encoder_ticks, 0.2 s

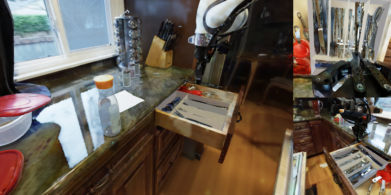R joints 12 -4 -17 -136 -2 131 -19, 481 -49 54, -4 0 -100, -24 97 1, 6. Camera 201 606 326, 61 -63 -47, -72 -69 0
2181,2000,1850,505,2028,3542,1833,6

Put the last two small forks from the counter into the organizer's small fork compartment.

2186,2013,1857,369,2040,3714,1883,0
